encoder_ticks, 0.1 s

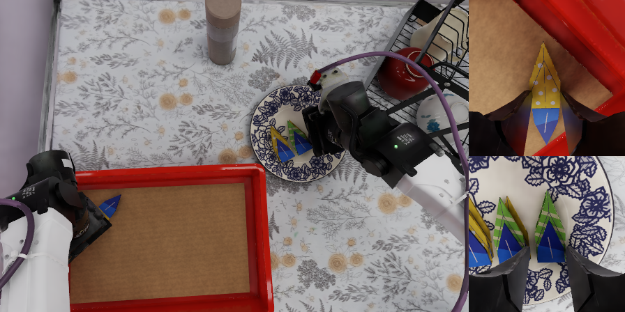R joints 35 134 111 -40 4 8, 441 -6 33, 42 19 -89, 43 -90 1, 44. L joints 26 104 67 -63 -23 -110, 243 466 30, -30 28 -91, 69 72 -1, 34. Camera 294 213 723, 13 -5 -99, 2 -100 5
2441,3571,3311,1594,2097,2143,44,2346,3230,2814,1337,1790,791,34

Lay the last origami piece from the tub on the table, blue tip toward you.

2439,3568,3319,1598,2096,2140,43,2343,3250,2813,1345,1791,788,29
